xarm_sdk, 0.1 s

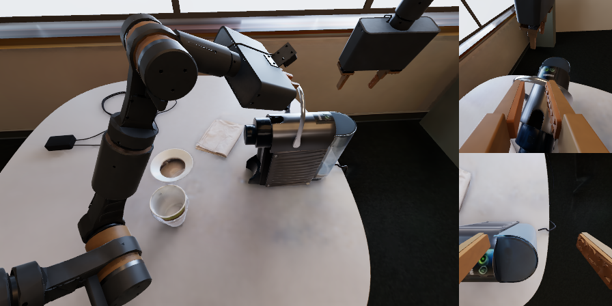R 706 -308 292, 22 2 -97, 7 -100 0, 72. L 613 -115 356, 45 -76 -46, -89 -40 -21, 16. Base. Head 0 50. Camera 231 0 593, 64 0 -77, 1 -100 0
right.set_servo_cartesian([706.4, -307.5, 292.4, -179.8, -12.9, 4.1])
right.set_gripper_position(850)
left.set_servo_cartesian([613.1, -114.7, 355.7, -155.5, -59.4, -87.2])
left.set_gripper_position(192)
base.move(0.0, 0.0, 0.0)
head.move(0.0, 50.0)

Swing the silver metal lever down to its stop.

right.set_servo_cartesian([706.5, -307.3, 292.4, -179.8, -12.9, 4.2])
left.set_servo_cartesian([617.8, -122.7, 360.9, -156.2, -59.7, -85.3])
left.set_gripper_position(190)
base.move(0.0, 0.1, 0.0)
head.move(0.0, 49.9)
